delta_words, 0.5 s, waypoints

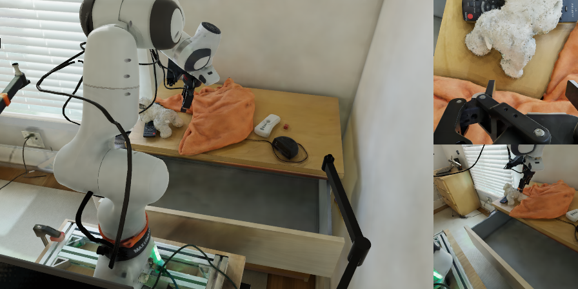R -125 803 1170, -32 94 12, -2 -13 99, 88. Camera 905, 0 65 76, 100 0 0

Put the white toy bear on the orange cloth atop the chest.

R right 11 up 40 near 14 tipnear 2 open 1
